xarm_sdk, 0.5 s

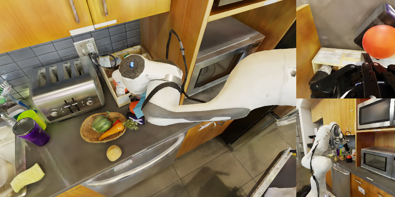R 687 194 180, 26 -32 -91, 30 92 -24, 0. Camera 337 463 769, 46 -38 -81, -64 -77 0
arm.set_servo_cartesian([687.0, 194.1, 180.1, -165.5, 19.7, 167.0])
arm.set_gripper_position(0)

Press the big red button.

arm.set_servo_cartesian([717.0, 215.7, 169.5, -164.5, 20.9, 167.0])
arm.set_gripper_position(1)
